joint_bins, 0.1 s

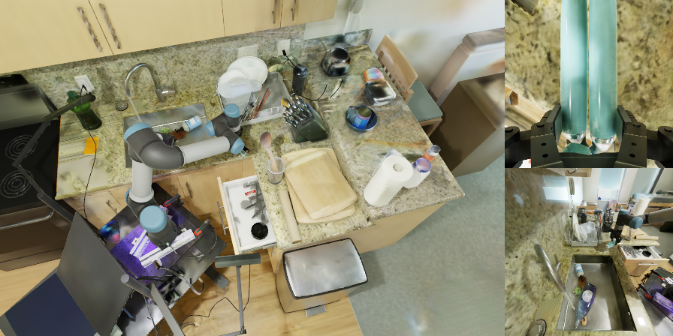R joints -190 -70 98 -117 -90 -100, 607 28 73, -1 0 -100, 100 0 -1, 45. Camera -133 -725 1592, 39 32 -86, 64 -77 0

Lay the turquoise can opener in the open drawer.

128 128 128 128 128 128 14
